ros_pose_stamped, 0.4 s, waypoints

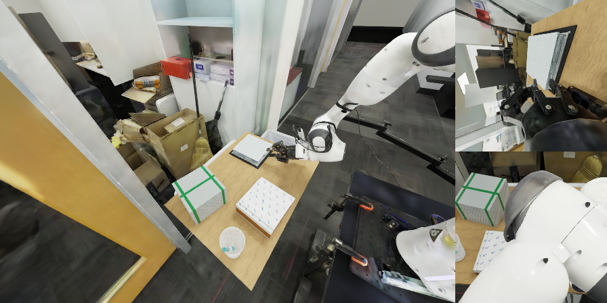R 584 -229 112, 89 5 -45, -44 -6 -89, 40. Camera 389 406 753, 44 -56 -70, -81 -58 -5
pose: {position: {x: 0.5838, y: -0.2288, z: 0.1124}, orientation: {x: -0.627, y: 0.574, z: -0.370, w: 0.375}}
gripper: {position: 0.0402}

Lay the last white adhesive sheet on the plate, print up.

pose: {position: {x: 0.5410, y: -0.1615, z: 0.1204}, orientation: {x: -0.769, y: 0.397, z: -0.223, w: 0.449}}
